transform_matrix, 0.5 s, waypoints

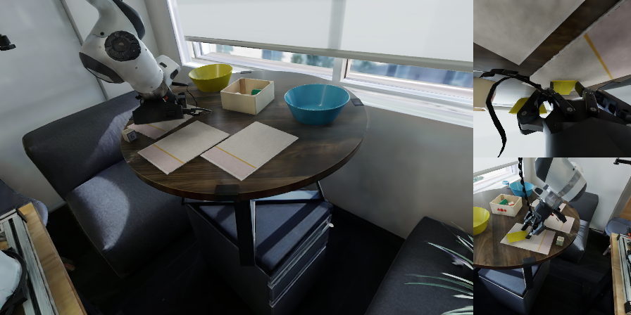R 587 157 17, 42 48 -77, -75 66 0, 59. Camera 232 -584 382, 51 62 -60, 71 -69 -11
matrix: -0.505 -0.752 0.423 0.587 -0.577 0.659 0.482 0.157 -0.641 0.000 -0.767 0.017; gripper: 0.059

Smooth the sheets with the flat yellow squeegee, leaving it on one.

matrix: -0.535 -0.722 0.440 0.626 -0.558 0.692 0.457 0.154 -0.635 -0.001 -0.773 0.010; gripper: 0.019
